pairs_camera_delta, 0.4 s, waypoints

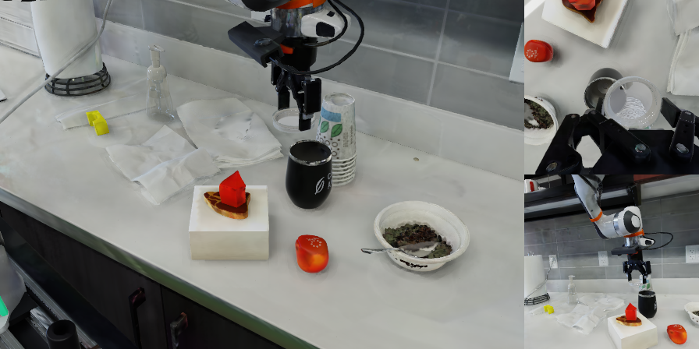R 57 -100 1097, 0 85 53, -41 -48 78, 78. Camera 687, 1 -83 -55

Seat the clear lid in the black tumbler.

position x=+29 y=+31 z=-19 rotation rx=+1.5 ry=-1.2 rz=-0.2 grip=-40
